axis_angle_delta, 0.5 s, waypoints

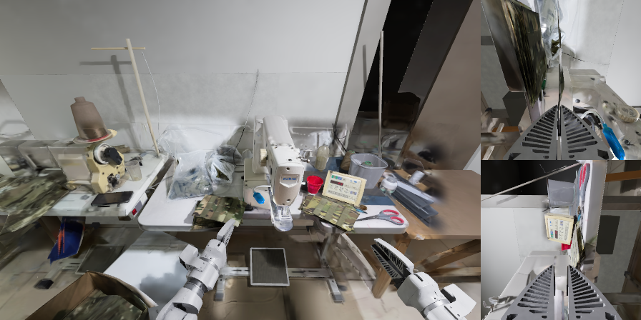R 453 -420 79, 98 20 -1, -1 0 -100, 22. L 556 65 69, 93 -37 1, -1 0 100, 2. Base. Camera 41 23 646, 86 1 -50, 1 -100 -1

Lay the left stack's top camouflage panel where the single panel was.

right position: 0.0 0.0 0.0; rotation: -0.05 -1.00 0.02 0.5; gripper: 2.4
left position: -0.2 0.4 0.3; rotation: -0.52 0.64 0.57 0.5; gripper: 0.0
base: -0.1 0.0 -0.1
